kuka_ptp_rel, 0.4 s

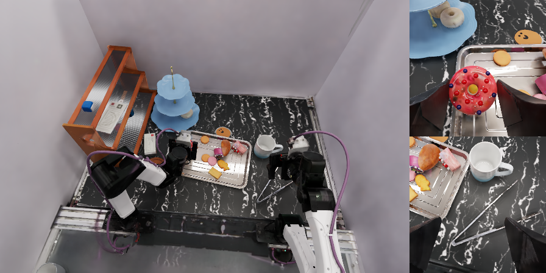R joints 3 33 41 -41 -9 -5, 215 -271 207, 82 19 -53, 22 -98 0, 91. L joints -43 95 26 53 -35 -8, 344 111 90, 97 -12 -23, -12 -99 -1, 69. Camera -198 8 973, 56 2 -83, 7 -100 2

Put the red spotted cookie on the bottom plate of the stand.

R: GRIP(91.2)
L: PTP_REL {A1 0.11, A2 -0.17, A3 -0.08, A4 0.00, A5 -0.03, A6 -0.01}
L: GRIP(63.9)
